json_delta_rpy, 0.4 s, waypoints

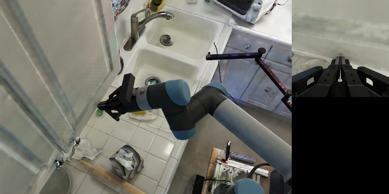R 591 -57 506, 85 13 -50, 15 -99 0, 1. Camera 327 313 1263, 15 -50 -85, -96 -29 0

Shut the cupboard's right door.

{"arm": {"position": {"x": 2.5, "y": -0.5, "z": 2.3}, "rotation": {"roll": -0.3, "pitch": -0.3, "yaw": 0.3}, "grip": 0.00}}
